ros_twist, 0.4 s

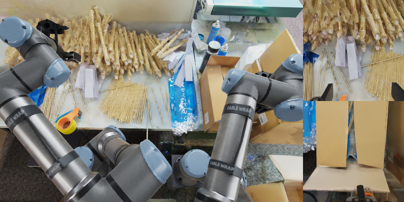R 183 -467 328, -3 0 -100, -3 -100 0, 0. L 373 314 432, 48 2 -88, -1 -100 -3, 87. Camera -154 -41 1016, 50 -1 -87, 1 -100 2

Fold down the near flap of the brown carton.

right_twist: {linear: {x: -0.002, y: 0.001, z: -0.103}, angular: {x: 0.00, y: 0.00, z: 0.00}}
right_gripper: {position: 0.000}
left_twist: {linear: {x: 0.000, y: 0.000, z: 0.000}, angular: {x: 0.00, y: 0.00, z: 0.00}}
left_gripper: {position: 0.088}
